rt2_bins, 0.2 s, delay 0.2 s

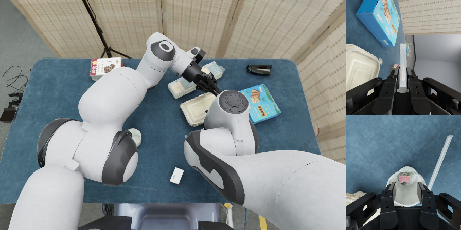R 438 -166 92, 1 0 -100, -72 69 -1, 37. L 602 -189 148, -50 -81 -29, -15 -25 96, 12. Camera 244 -36 821, 35 2 -94, 6 -100 0

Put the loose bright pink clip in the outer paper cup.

0 128 129 130 128 128 128 180 128 128 128 128 128 128 255
